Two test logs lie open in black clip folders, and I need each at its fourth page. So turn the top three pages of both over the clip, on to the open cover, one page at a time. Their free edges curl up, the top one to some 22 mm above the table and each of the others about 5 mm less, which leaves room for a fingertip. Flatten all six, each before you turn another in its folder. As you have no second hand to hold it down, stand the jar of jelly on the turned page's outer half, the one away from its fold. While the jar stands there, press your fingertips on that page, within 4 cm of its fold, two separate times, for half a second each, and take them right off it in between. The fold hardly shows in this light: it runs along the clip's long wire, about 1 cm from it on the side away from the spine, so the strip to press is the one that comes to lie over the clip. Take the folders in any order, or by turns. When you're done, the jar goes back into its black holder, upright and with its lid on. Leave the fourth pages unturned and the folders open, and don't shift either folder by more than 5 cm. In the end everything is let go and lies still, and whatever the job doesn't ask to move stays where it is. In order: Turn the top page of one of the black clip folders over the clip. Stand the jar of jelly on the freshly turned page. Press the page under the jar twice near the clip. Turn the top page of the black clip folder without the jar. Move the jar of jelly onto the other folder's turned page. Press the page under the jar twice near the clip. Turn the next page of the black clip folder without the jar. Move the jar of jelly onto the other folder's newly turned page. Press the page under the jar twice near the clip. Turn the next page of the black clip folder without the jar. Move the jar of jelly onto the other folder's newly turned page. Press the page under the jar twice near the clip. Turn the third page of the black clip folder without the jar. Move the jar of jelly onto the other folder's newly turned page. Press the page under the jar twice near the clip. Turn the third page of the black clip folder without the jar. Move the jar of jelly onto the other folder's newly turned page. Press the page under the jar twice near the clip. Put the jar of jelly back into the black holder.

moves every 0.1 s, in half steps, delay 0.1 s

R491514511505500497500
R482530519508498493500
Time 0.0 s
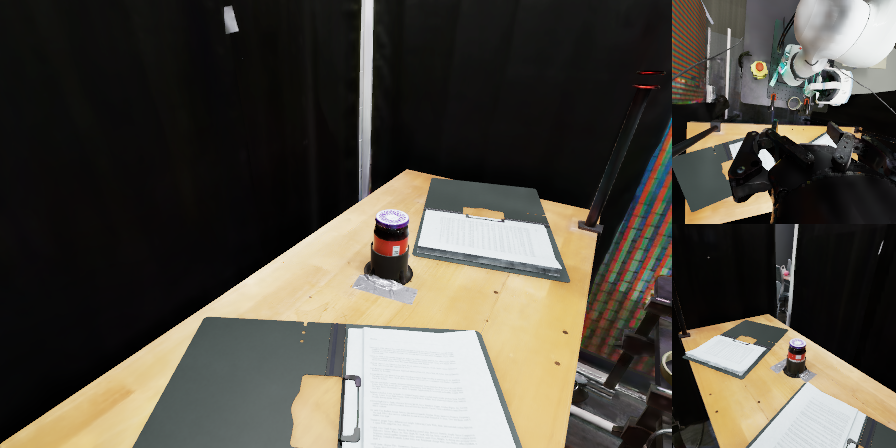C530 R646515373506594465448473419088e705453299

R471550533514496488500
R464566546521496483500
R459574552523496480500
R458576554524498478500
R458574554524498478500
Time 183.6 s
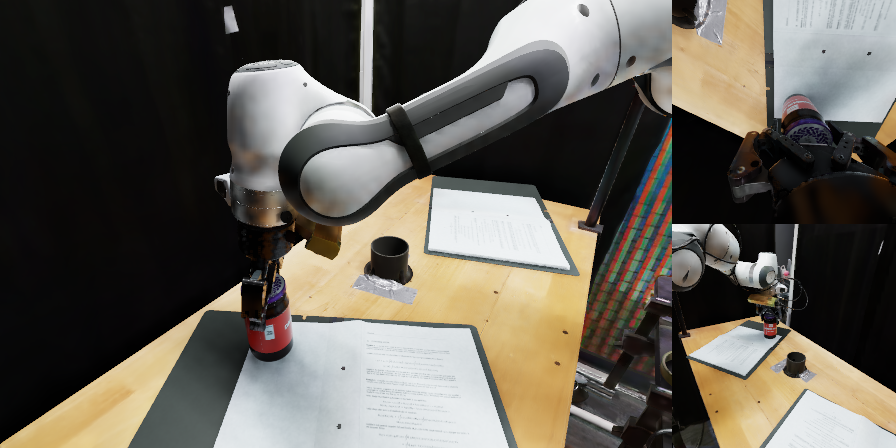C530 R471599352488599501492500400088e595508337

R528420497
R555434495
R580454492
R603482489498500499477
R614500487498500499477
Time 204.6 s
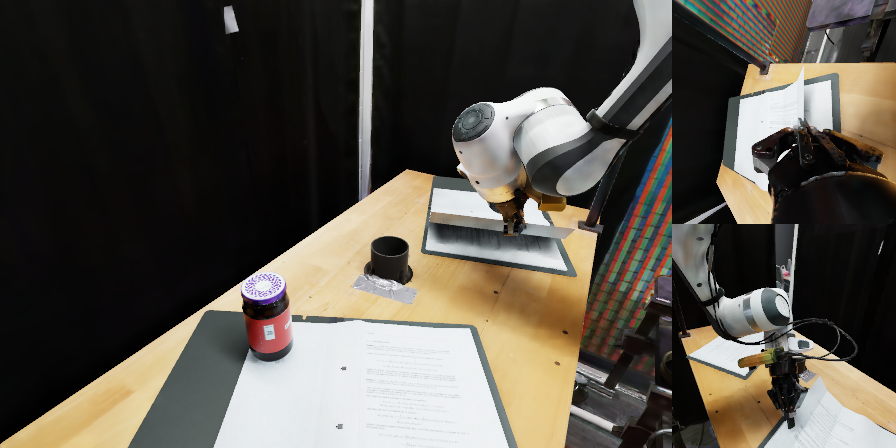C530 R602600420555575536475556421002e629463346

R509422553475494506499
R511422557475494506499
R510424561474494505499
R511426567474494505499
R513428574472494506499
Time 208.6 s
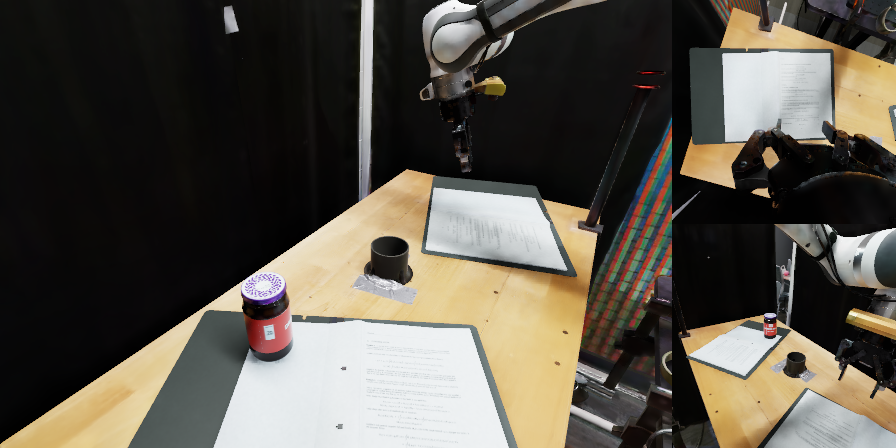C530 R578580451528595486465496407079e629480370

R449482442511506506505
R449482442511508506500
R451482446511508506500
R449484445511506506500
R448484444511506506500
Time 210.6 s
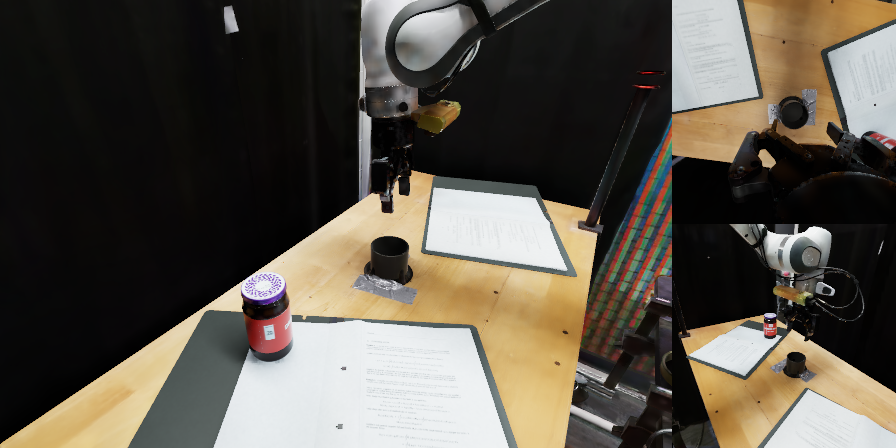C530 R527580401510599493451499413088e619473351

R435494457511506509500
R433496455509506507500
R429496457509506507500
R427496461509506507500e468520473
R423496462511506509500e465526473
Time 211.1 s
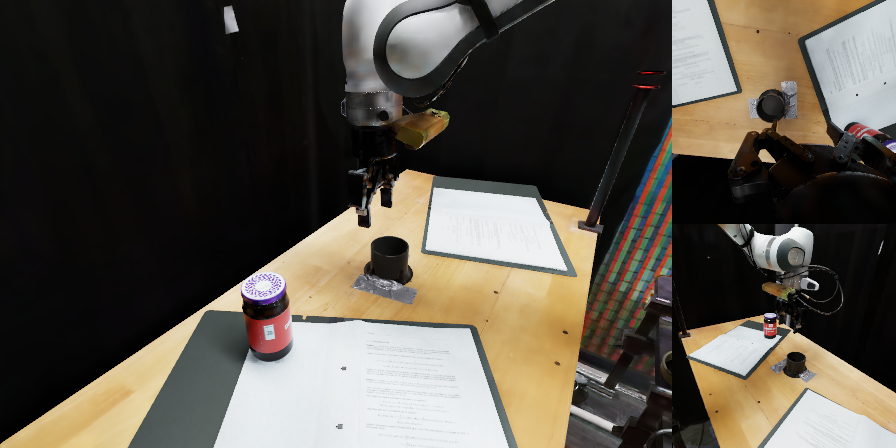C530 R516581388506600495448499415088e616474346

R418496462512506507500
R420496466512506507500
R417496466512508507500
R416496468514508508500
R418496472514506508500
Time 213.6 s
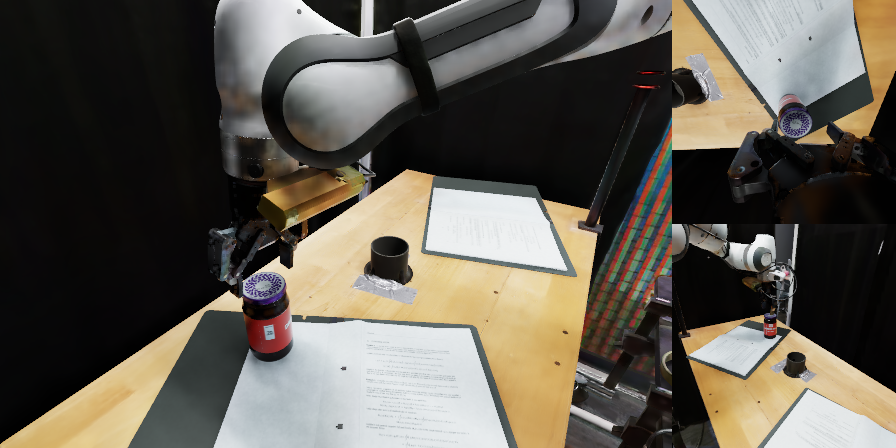C530 R472584349491600502437495422088e596500331

R493484525514500498500
R494486523513500500500
R496488518511500499500
R497492510507500501500
R498496506
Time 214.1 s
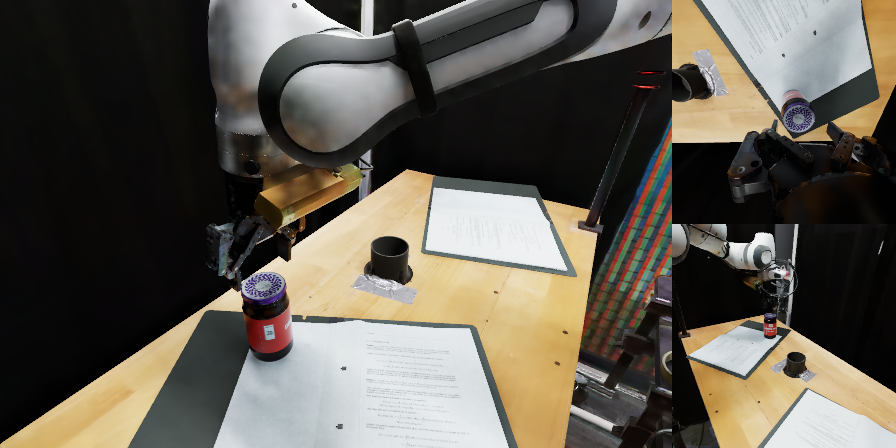C530 R472582351491599507437499422088e596501330

hold
hold
hold
hold
hold
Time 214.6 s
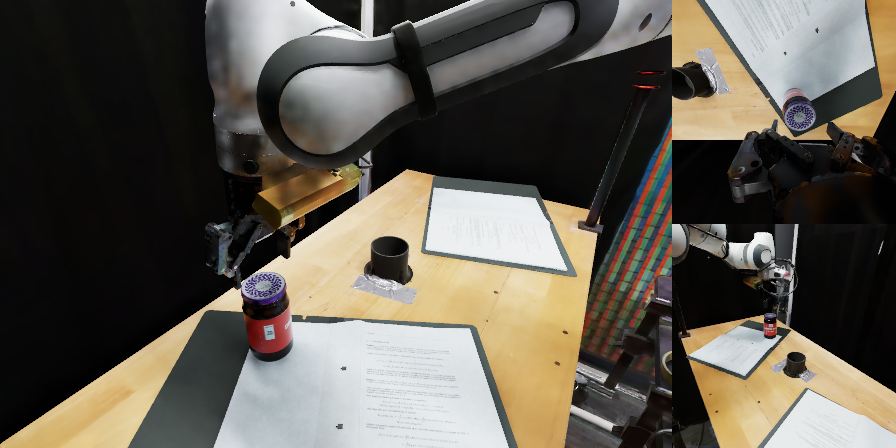C530 R471582352491599508437501422088e596502330

hold
R500518500
R500536500
R500554500
R499562502
R499560502
R499542502
R498532503
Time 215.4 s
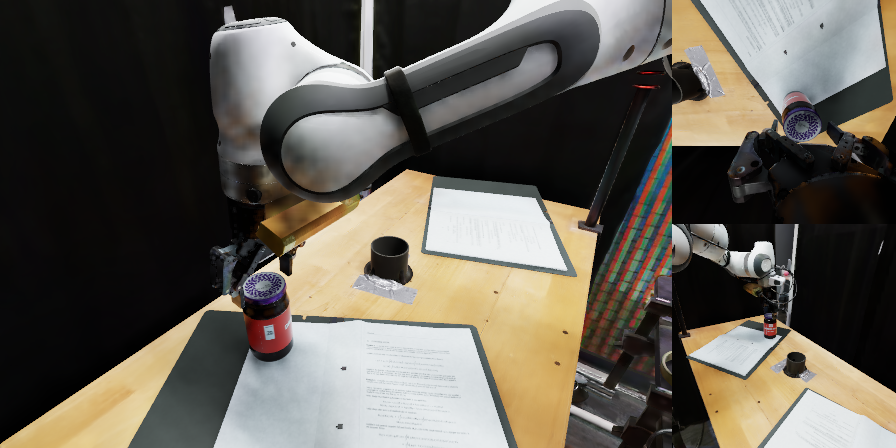C530 R472591352492599508437501422088e595505330

R498524503
R498522503
R498518503
R498518503
R498518503
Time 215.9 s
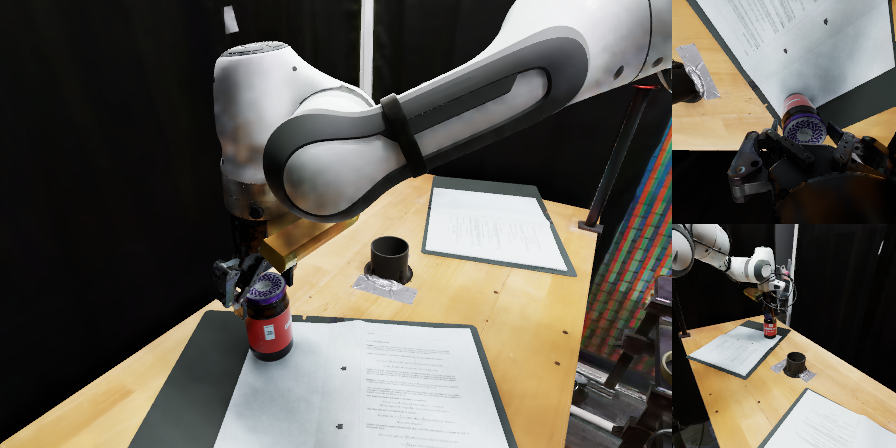C530 R472595352492599508438501422088e594507330

R498518503
R498520503
R498516503
R498510503
R498504503499500502460
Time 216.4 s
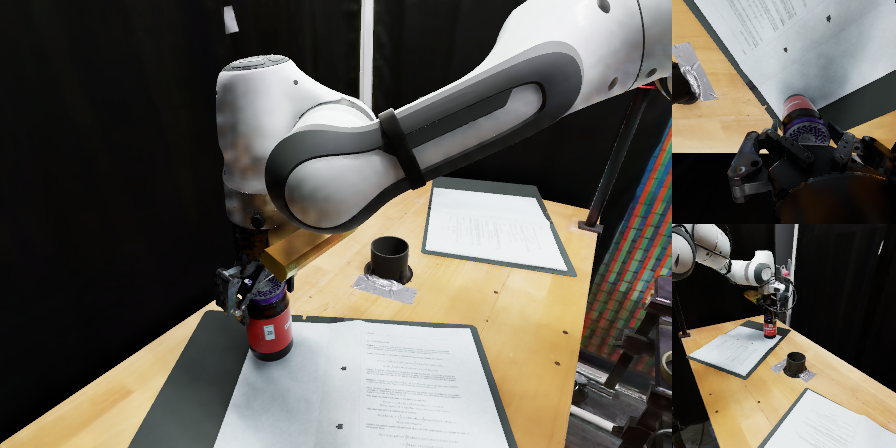C530 R472598352492599508438501422088e594509330

R498502503499500502460
R499500502499500502460
R497500500499500502460
R500502500500500500460
R500502500500500500460
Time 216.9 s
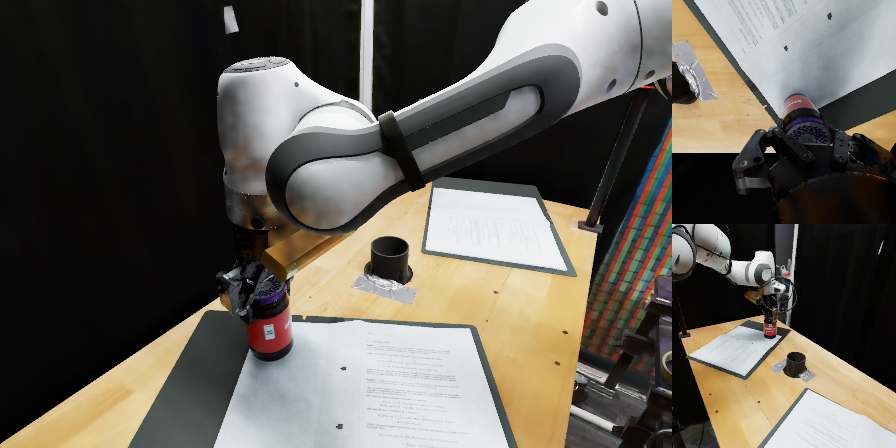C530 R471599352491599508437501422072e594509331

R500502500500500500460
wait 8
R503488500
R506476499
R507452501
R506428502
R519408518
R531392532
R550396547
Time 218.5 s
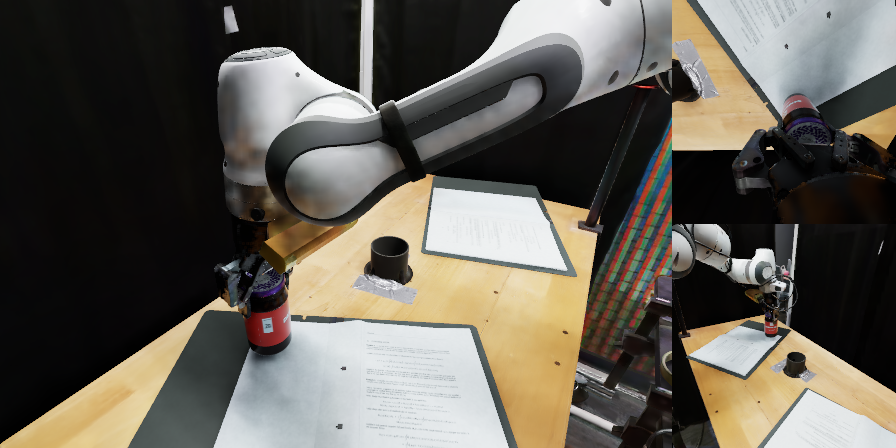C530 R471595354490599508437500422072e595507331

R567408557
R576422562498494496490
R580430563500494497490
R581434558498494499490
R581434556498494499490
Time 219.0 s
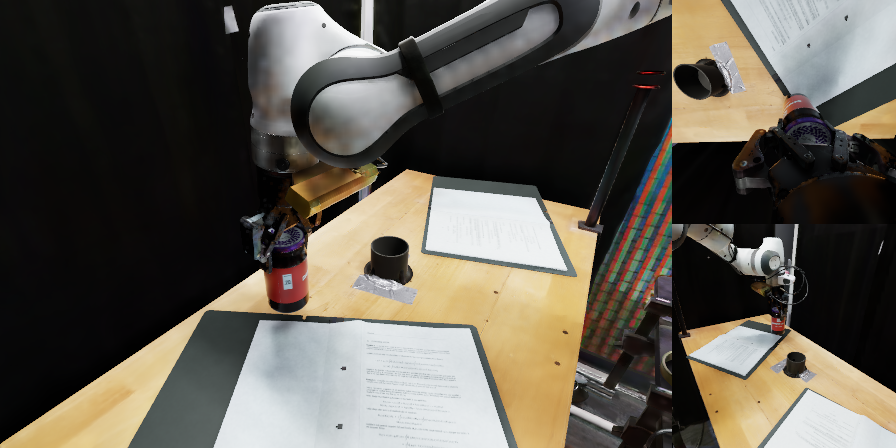C530 R479585367490599509435501424072e600494336

R581434553498494499490
R581432553498494499490
R579436554498494499490
R580438557497494500490
R578444559497494500490
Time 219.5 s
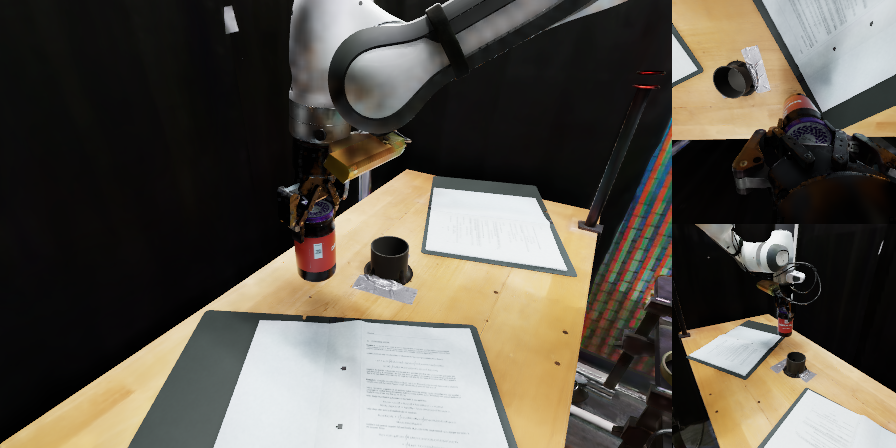C530 R490580380491599509435501424072e606483340

R578448559497494500490
R577454558496494502490
R575458556496494502490
R574460558496494502490
R574460558496494502490
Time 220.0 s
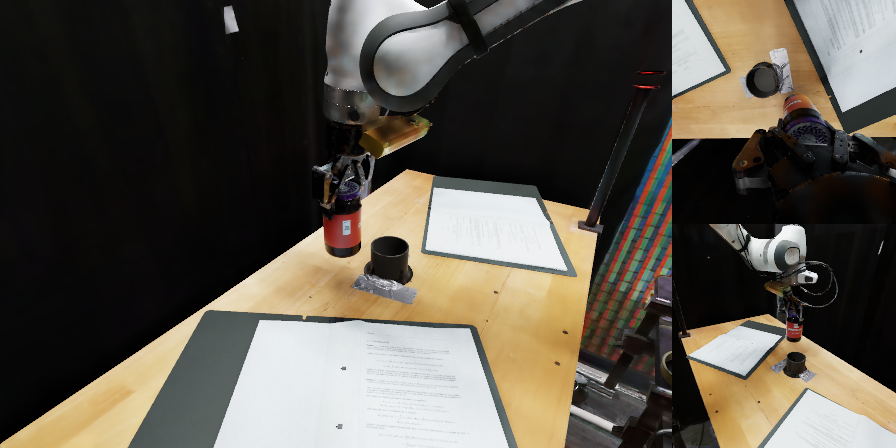C530 R502578395492599509436502423072e613477344

R572460557498494503490
R570462557498496503490
R570462557496496505490
R568462556495496503490
R568462559496494505490
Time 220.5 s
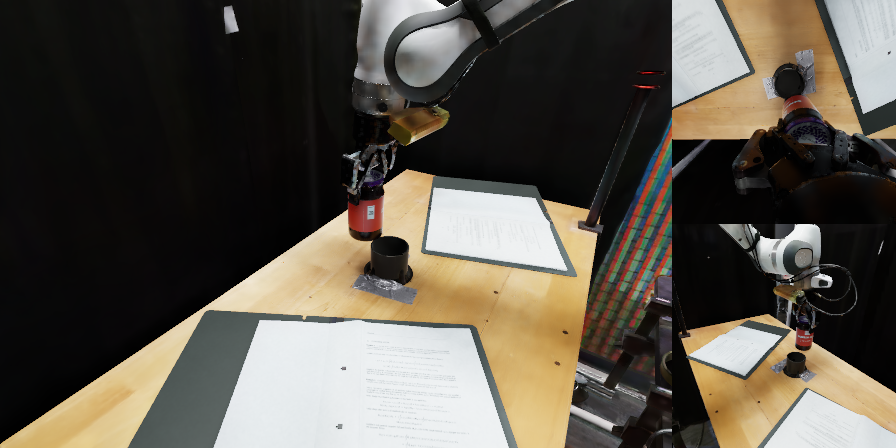C530 R513578407493599509436503423072e617473348

R568460559498494503490
R567460557498496503490
R565460556496496505490
R562462556496496505490
R563464559496496505490
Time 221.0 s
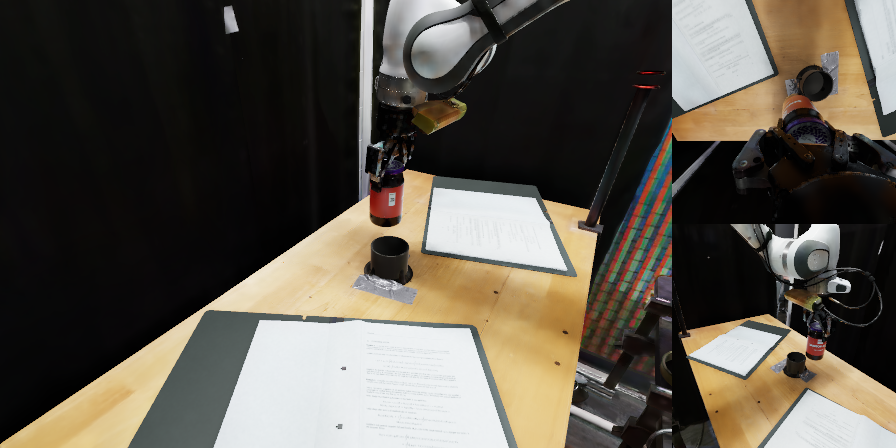C530 R526578423493599509436502423072e622471352

R563466559498500503490
R562468561498502506490
R560470560498504506490
R560470560498506506490
R560472560499510504490
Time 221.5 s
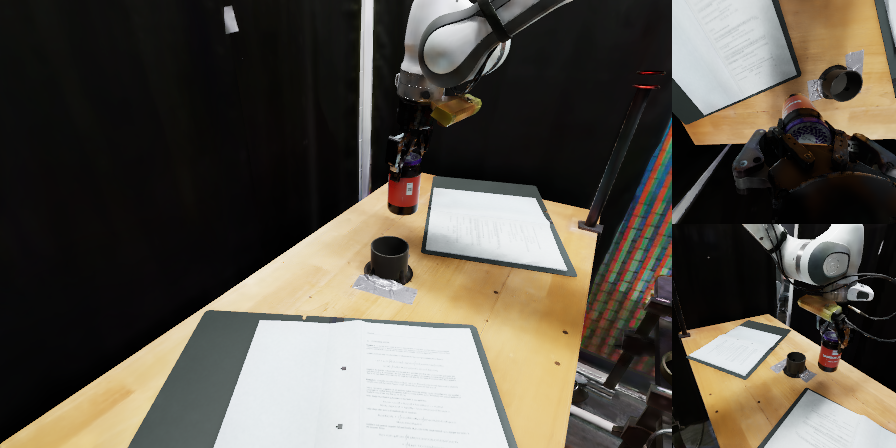C530 R538578437493599509433502426072e626471357

R557476560499512504490
R554478560498514506490
R552482563498514506490
R552484566498514506490
R550486569499514504490
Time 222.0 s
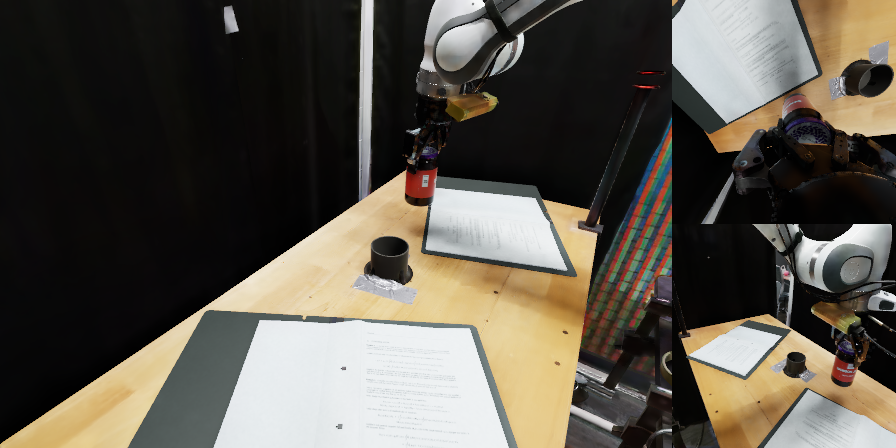C530 R551579449494599510425502433072e629471360

R547486573499514504490
R542486576499514504490
R540484579499514504490
R538484581501516506490
R538484581499516504490
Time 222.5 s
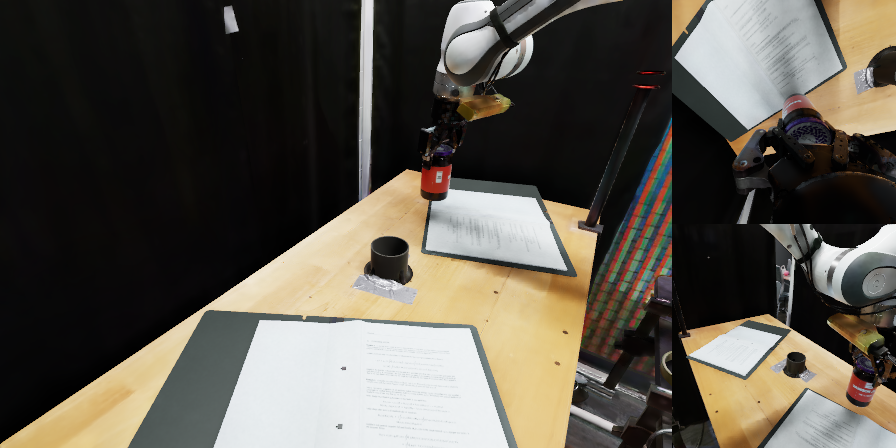C530 R563582462496599510418502442072e631473365

R540484579499516504490
R541484580499516504490
R541484580496518505490
R542484579496518505490
R541484578498518503490
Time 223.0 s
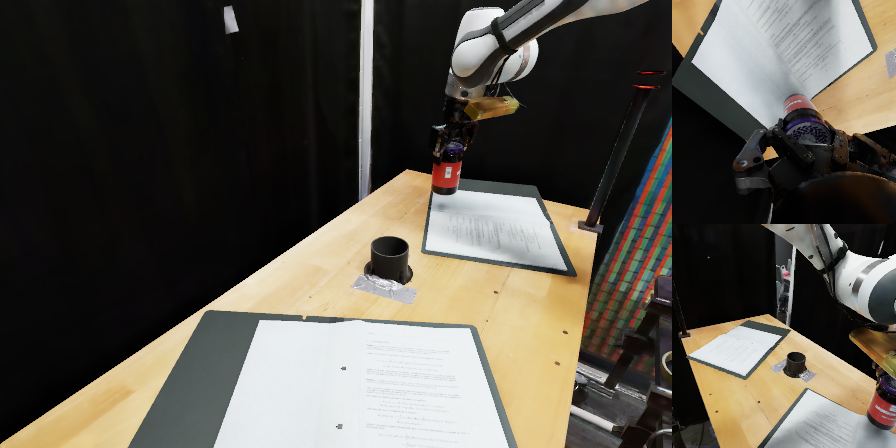C530 R574584476496599512412502452072e632478372

R541484578498518503490
R539484576498520503490
R538484578496520502490
R540484579496520502490
R532498573498518503490
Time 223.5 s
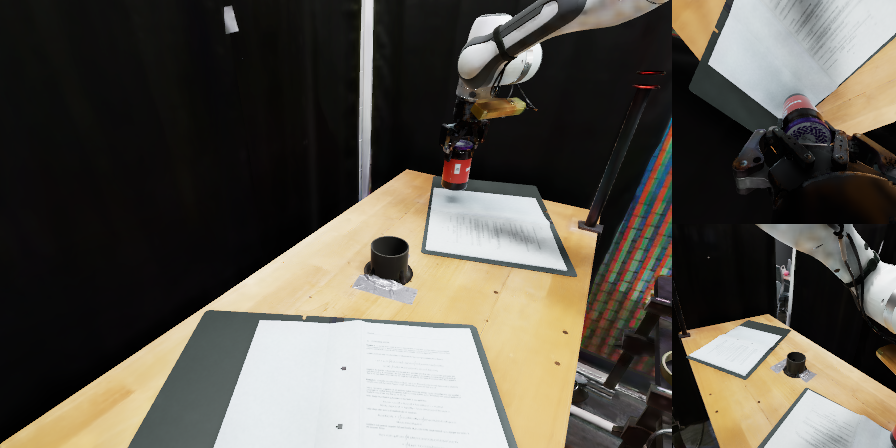C530 R586587490497599512407502463072e634485378

R522510563498514503490
R508508545498510503490
R496512528498506503490
R486508517
R483500512
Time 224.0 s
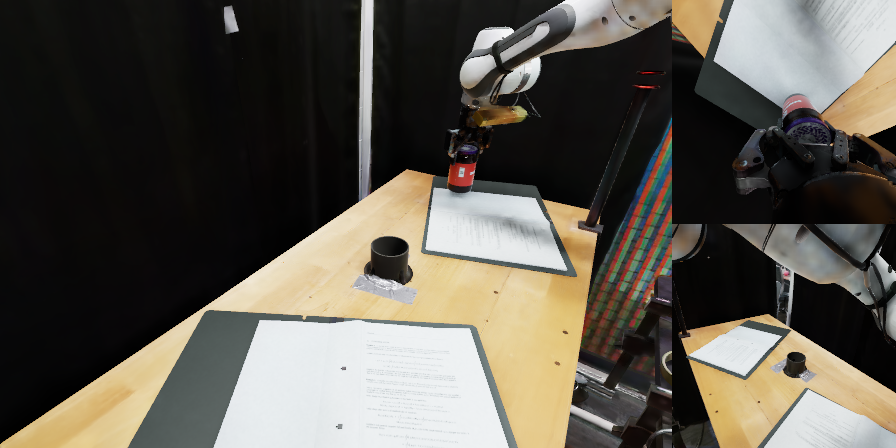C530 R592594499498599512405502469072e636494384

R481494511
R484488510
R484488510
R484494510
R484494510
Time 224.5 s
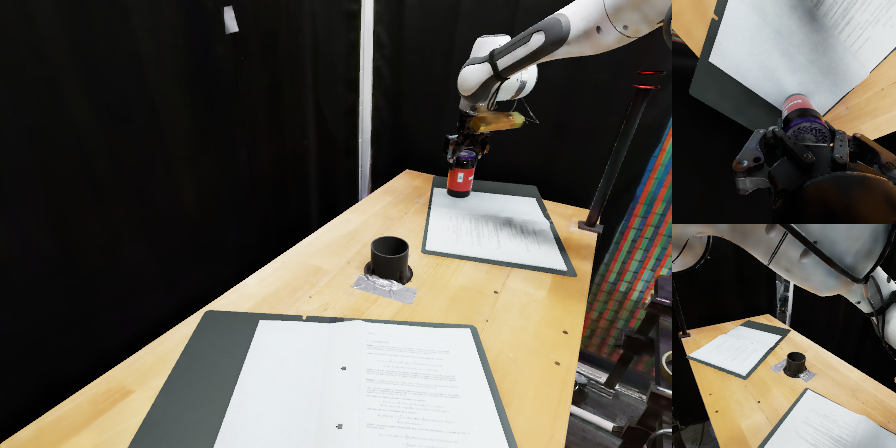C530 R592598499499599511405502469072e635496385

R484500510
R484506510
R484508510
R484508510
R484508510
R484508510
R484508510
R484508510
R484508510
R484508510
R484508510
R484508510499502504516
R484508510499502504516
R484508510499502504516
R485506509499502504510
R489498507
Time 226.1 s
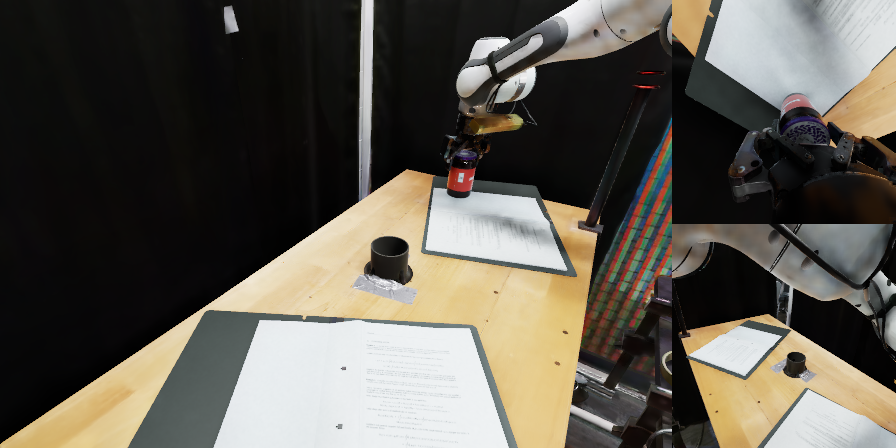C530 R591599499498599511405501470088e635498386

R495492503
R497492500
R499494494
R502496494
R503498492
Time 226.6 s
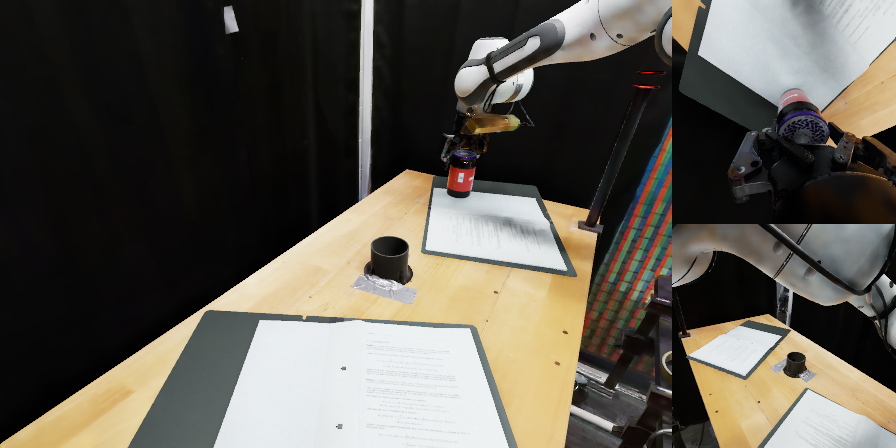C530 R590599501496599512404500471088e635500387

R503498492
R504498495
R505478494
R508458493
R511426489
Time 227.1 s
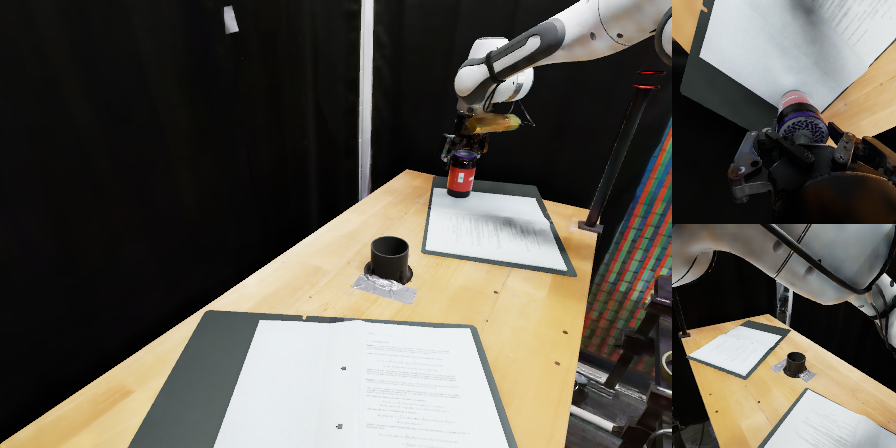C530 R590598500496599511404500471088e635499386

R514400483
R511404470
R509418459
R500454432498498499475
R493482411500498497475
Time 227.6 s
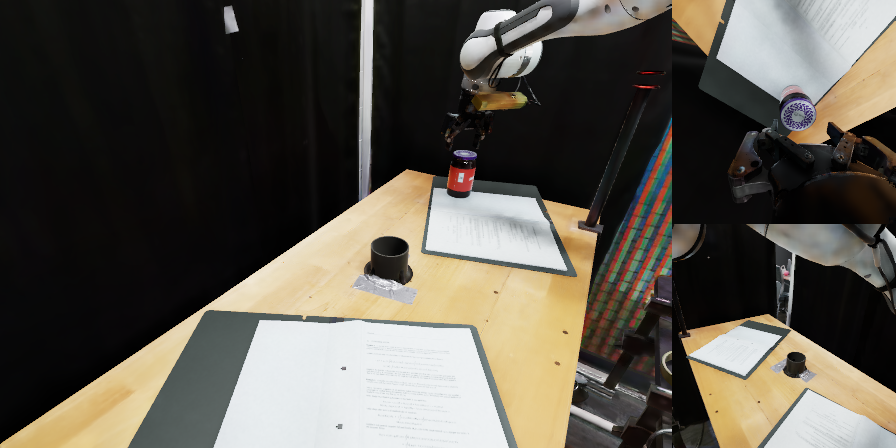C530 R590584500495599512404499471086e636492383

R489502395500498497460
R485510389502500497468
R488522389502500497460
R491530391502500497467
R497546404502500497462
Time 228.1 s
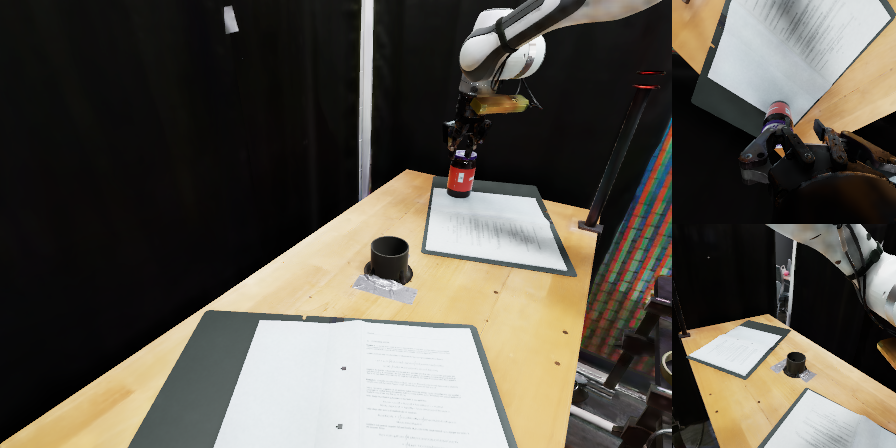C530 R584585485495599510404498470043e634482376

R502558416504500498471
R504570430505500497472
R504576440504498498481
R504582452506498499489
R501584466
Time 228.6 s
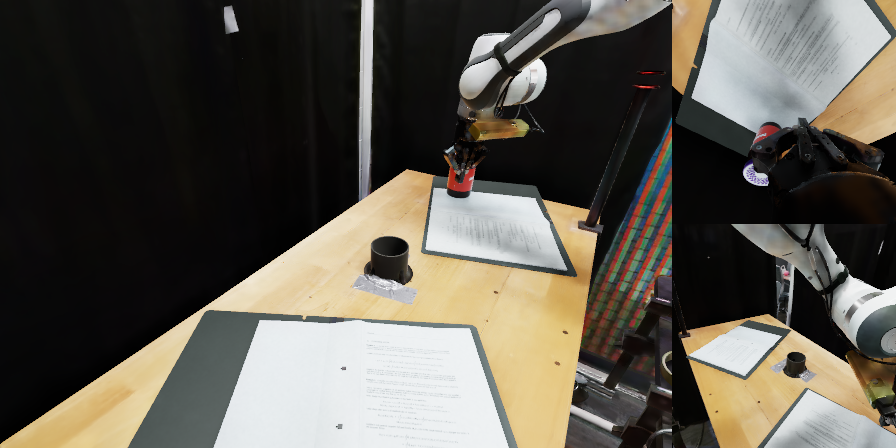C530 R583598473497600509404500471002e631479372

R502564478
R498562486
R496554489
R493544492
R493536492
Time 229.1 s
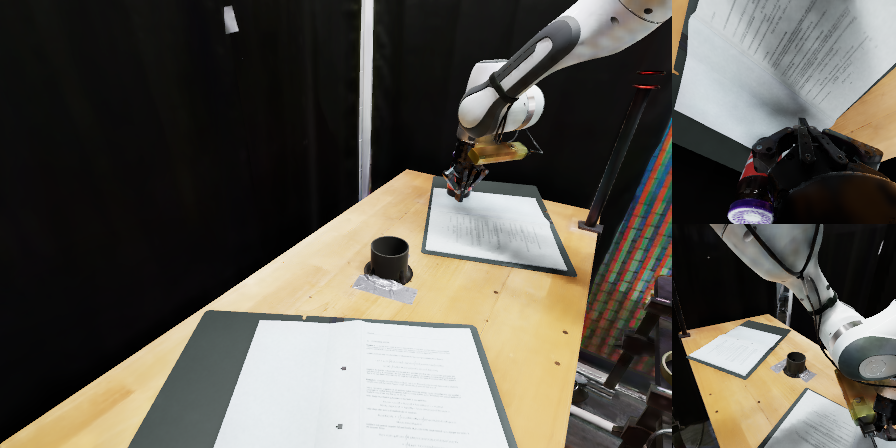C530 R584610470498599510405501470001e629483373

R492530494
R492526497
R492526497
R491528498
R491528498
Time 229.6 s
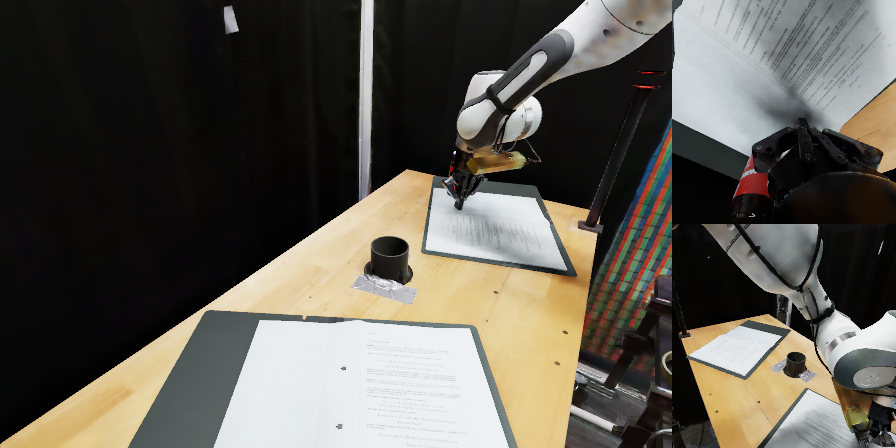C530 R584615470498599510405501470001e628485374

R491530498
R491536498
R491542498
R491542498
R491542498
R491542498
R491542498
R491542498
R491542498
R491542498
R491542498
R491542498
R491542498
R491542498
R491526498
R491512498
R491486498
R491460498
R491448498
R494438495
R499466489
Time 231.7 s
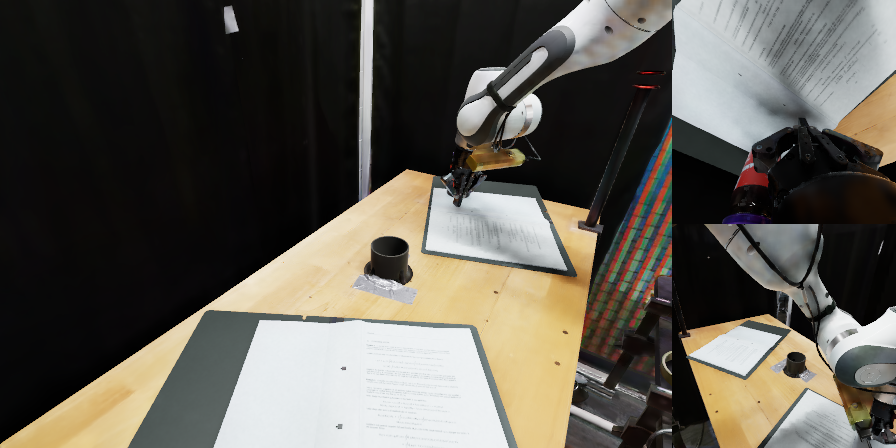C530 R583612471497599512404500470001e629485374

R504498485
R506526482
R506542482
R505540484
R501534488
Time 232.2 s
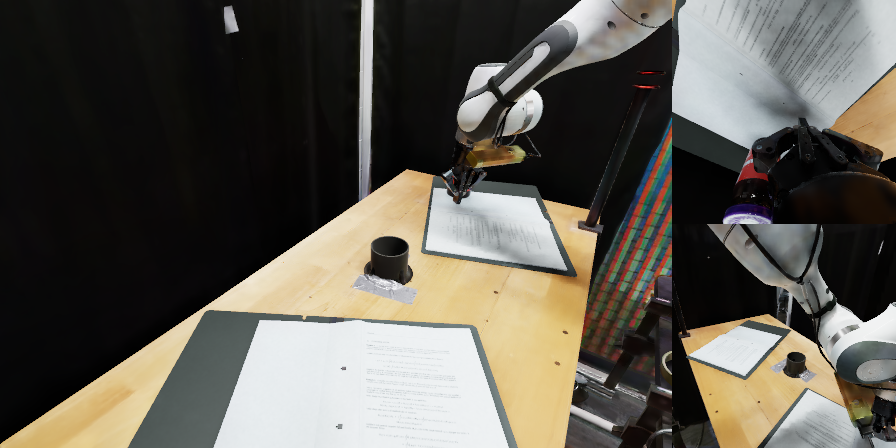C530 R583611470497599511404500470001e629484374

R497530495
R494526495
R492520497
R491524498
R491530498
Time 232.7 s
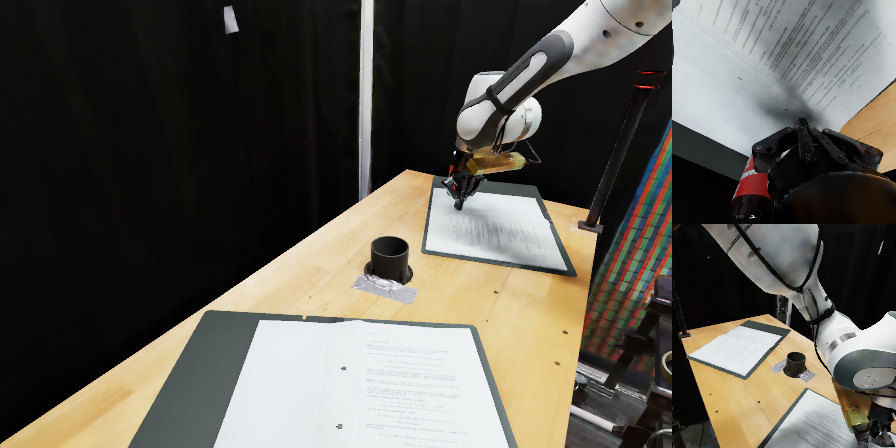C530 R584615470498599510404501470001e628485374

R491534498
R491540498
R491544498
R491544498
R491544498
R491544498
R491544498
R491544498
R491544498
R491544498
R491544498
R491544498
R491544498
R491524498
R490504497
R482474484501500506500
R476446469499500507500
R465430447497500508500
R461422426494500508500
R460426408491502508500
R463432398490502510500
R468442391490502510514
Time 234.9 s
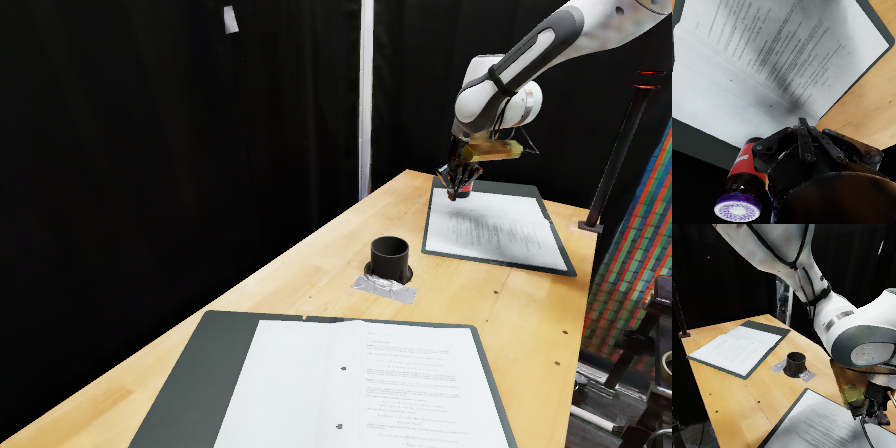C530 R576605465494599509404497471001e629480370

R472448389487502510506
R475456386487502510512
R476460385486502512500
R477468383486502512520
R478474382485502513514
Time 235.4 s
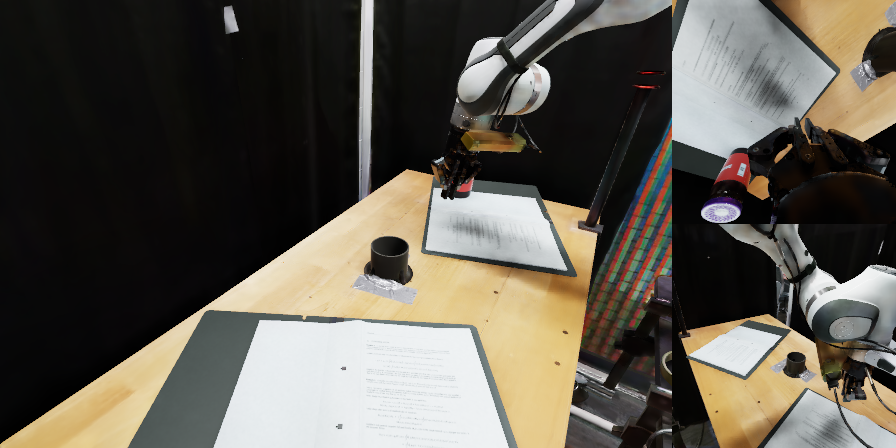C530 R568597450487599502404488473017e632471364

R480480380485502513528
R480486380483500515519
R483488382483500515531
R484490384485498516525
R489490387486498517528
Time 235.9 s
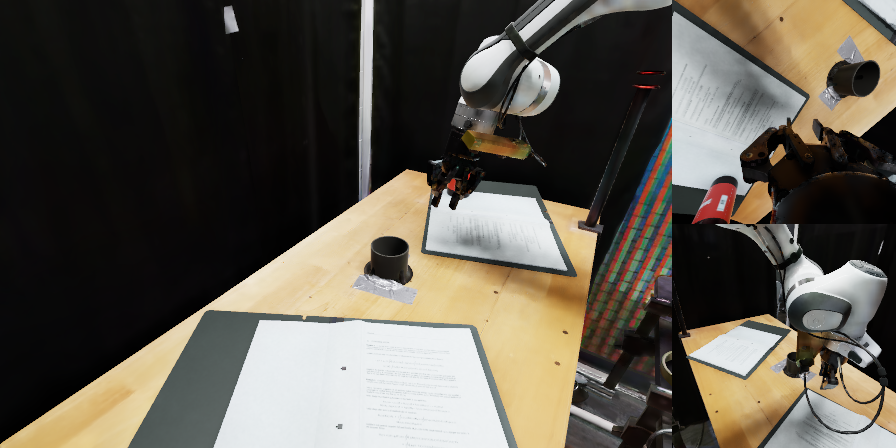C530 R560596431478597491405477479048e634466359

R491490389488498516519
R494492391489498517527
R494492394489498517518
R499494395489498517516
R500496396489498517508
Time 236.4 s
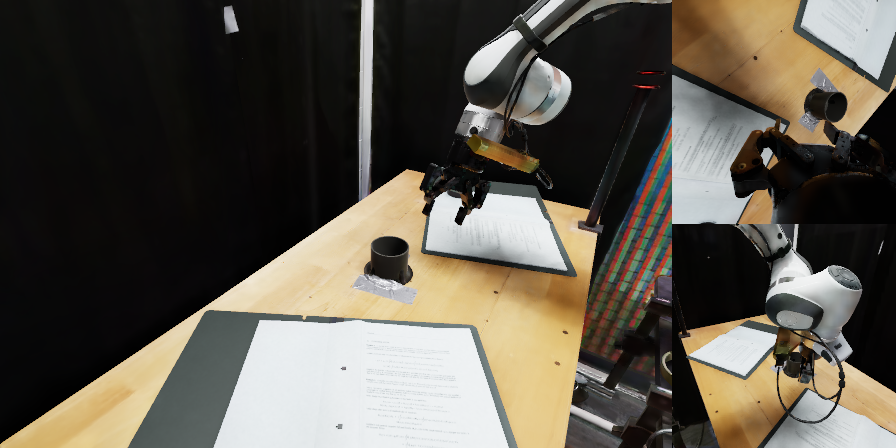C530 R554595413468592479408465484084e636463356

R504498397492500517500
R506500398492500517500
R510500396492500517500
R513502396490500515500
R516502398492500514500
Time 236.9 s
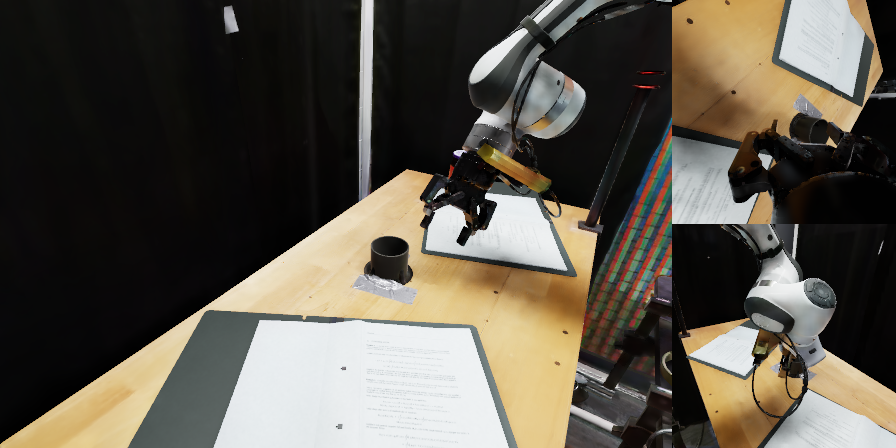C530 R549596395457585469413452491088e638461354

R518504400493500512500
R520506399493500512500
R522508398493500512500
R526510399494500511500
R529512398495500509500
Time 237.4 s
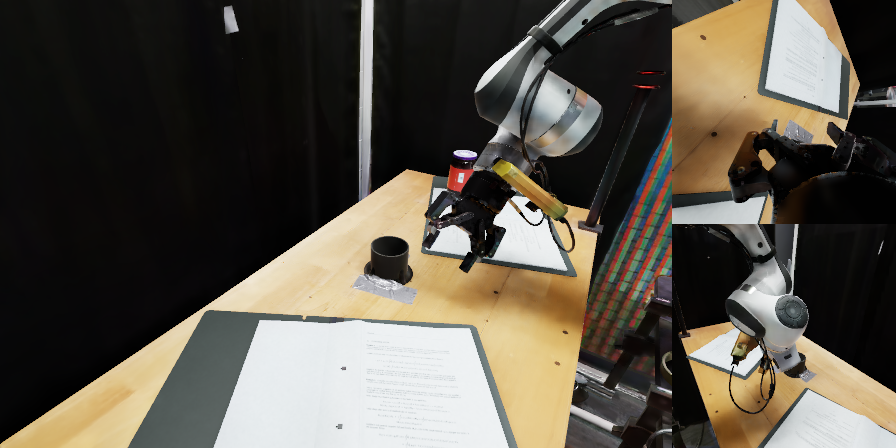C530 R546597377447576462418443499088e638459352

R532512401495498509500
R535514400497498508500
R538516400497498508500
R539516398497498508500
R539520401498498506500
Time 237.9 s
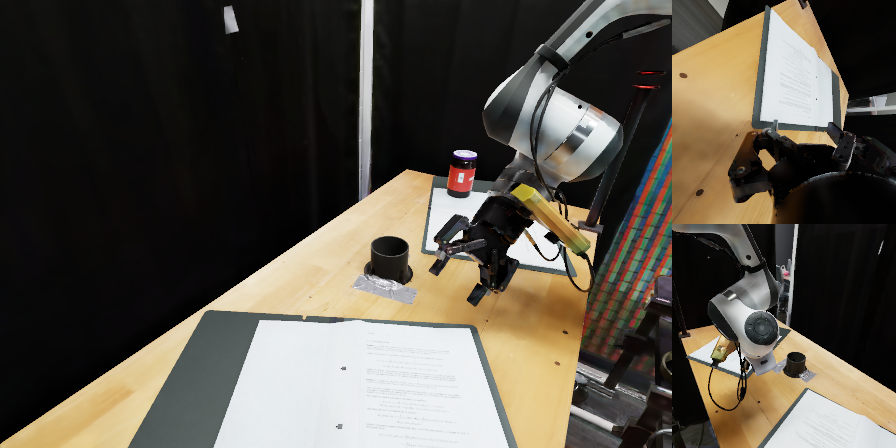C530 R544599359440568458423436505088e637459351

R537522410498496506500
R537520427
R533530445502496501500
R529538459
R529544467
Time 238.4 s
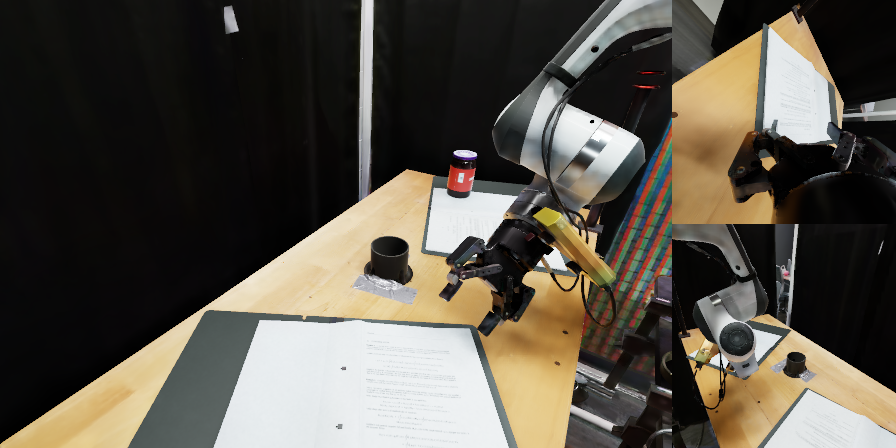C530 R545601347436563456427433509088e636459350

R528542471502494497500
R526540477502494497500
R522536484502496497500
R520534488504496498500
R519534489505496497500
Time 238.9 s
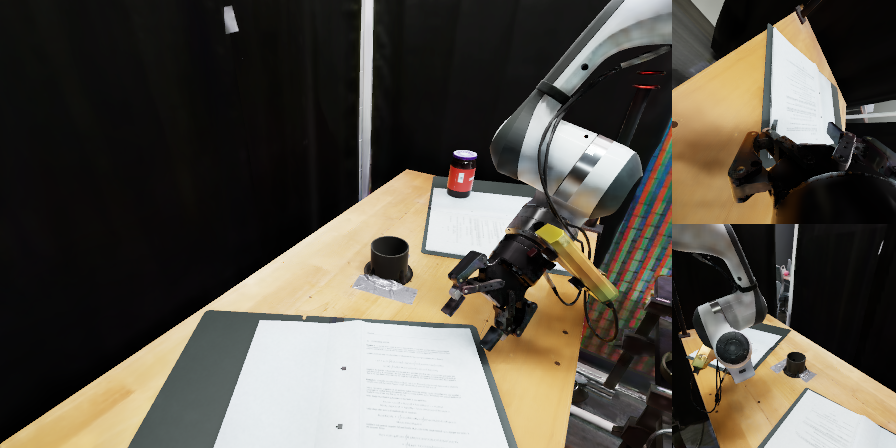C530 R546606344436563455427432509088e634462352

R520536490505496497500
R522532492505496497500
R525528491505496497500
R526524493507496495500
R525520494507496495500
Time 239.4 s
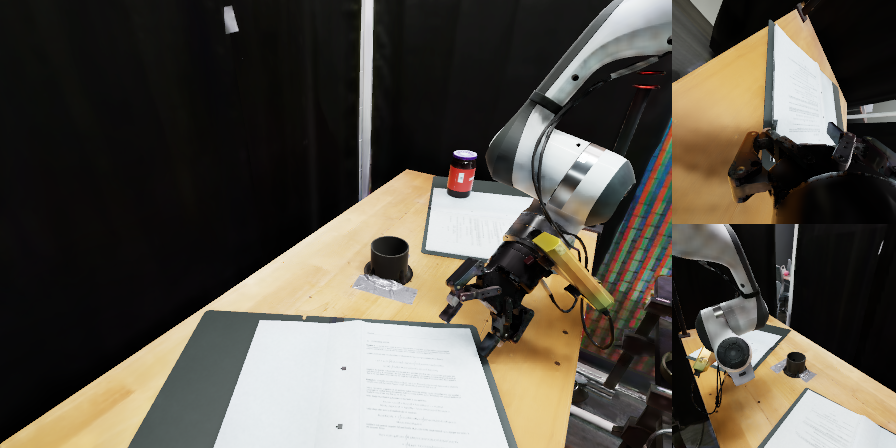C530 R545609344436562455427432510088e632464354

R525518494507496495500
R525516494507496495500
R525516494507496495500
R523512493504496495500
R518508494
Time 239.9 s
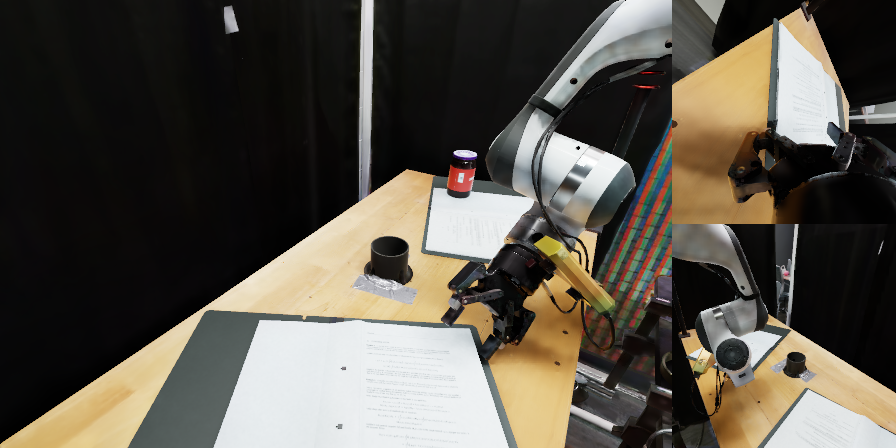C530 R546610344437563455427432508088e632465354

R511502496
R504498498
hold
R500496500
R500496500
R500496500
R502496501
R500496500
R500496500
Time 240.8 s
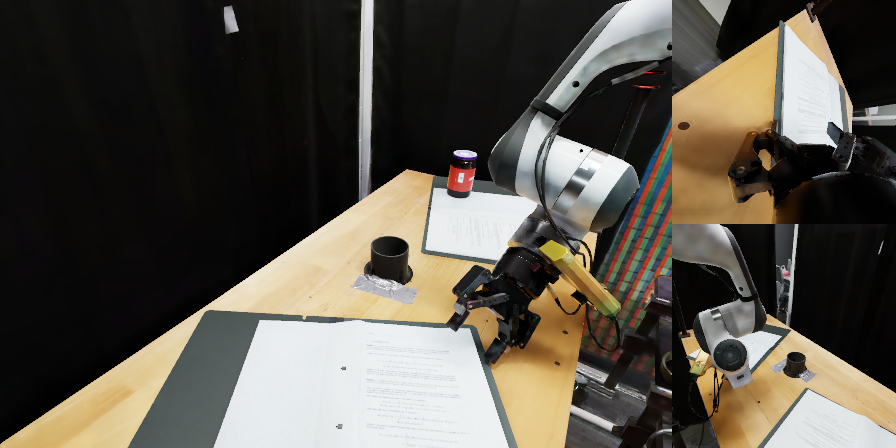C530 R548611343438564455426433507088e631465354

R500496500
hold
hold
hold
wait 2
R501500498500502500460
